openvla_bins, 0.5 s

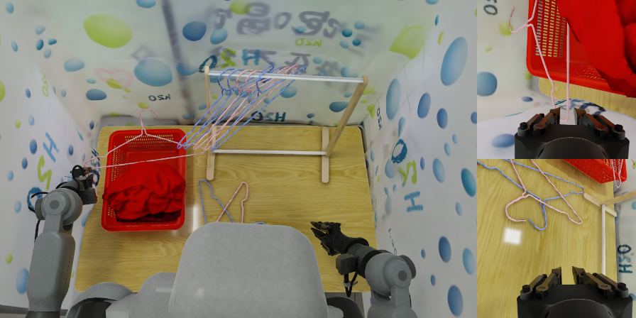R 221 199 1180, -39 -20 90, -11 -96 -26, 20. L -477 42 1288, -7 -30 95, 10 95 31, 23. Camera 1352, 0 -38 -93

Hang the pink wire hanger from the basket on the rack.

128 128 128 128 128 128 58 126 124 146 128 128 130 68
